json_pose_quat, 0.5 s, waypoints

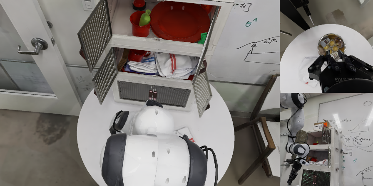R 447 105 192, -24 19 -95, 47 88 5, 40. Camera 120 6 1315, 49 10 -87, 21 -98 0
{"arm": {"position": [0.447, 0.105, 0.192], "rotation": [0.142, -0.235, -0.959, -0.062], "gripper": 0.040}}

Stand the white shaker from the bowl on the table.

{"arm": {"position": [0.454, 0.116, 0.183], "rotation": [0.145, -0.407, -0.898, 0.087], "gripper": 0.045}}
